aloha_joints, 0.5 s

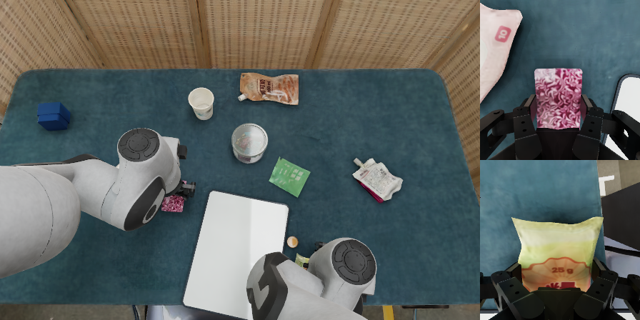R joints -69 -12 98 -175 61 167 23, 243 -223 26, -4 -4 -100, -98 18 3, 74. L joints 4 15 -15 -146 12 160 -65, 441 142 43, 1 0 -100, -6 -100 0, 52. Camera 218 -29 865, 37 0 -93, 2 -100 1
[0.069, 0.263, -0.270, -2.545, 0.216, 2.794, -1.129, 0.62, -1.211, -0.214, 1.718, -3.054, 1.064, 2.922, 0.407, 0.88]

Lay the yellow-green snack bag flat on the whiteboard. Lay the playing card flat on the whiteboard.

[0.075, 0.260, -0.276, -2.547, 0.209, 2.792, -1.125, 0.52, -0.820, -0.347, 1.342, -3.053, 1.125, 2.761, 0.367, 0.68]
